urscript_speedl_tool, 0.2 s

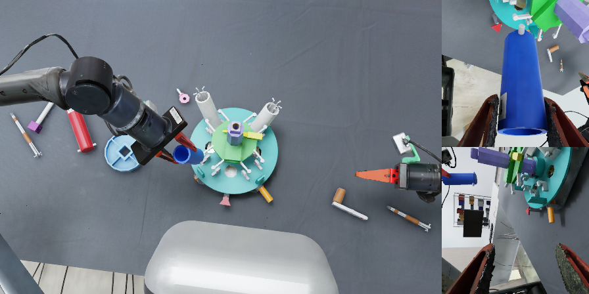R 301 835 163, -95 30 11, 32 93 16, 47. L -69 729 184, 52 82 -22, 74 -30 61, 34. Camera 1027, 0 96 26, 100 0 0

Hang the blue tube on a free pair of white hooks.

speedl(in_tool([-0.010, 0.017, -0.017, -0.08, 0.00, 0.17]), a=5) # right
rq_move(106) # right
speedl(in_tool([0.027, -0.020, 0.048, 0.00, 0.00, 0.00]), a=5) # left
rq_move(192) # left
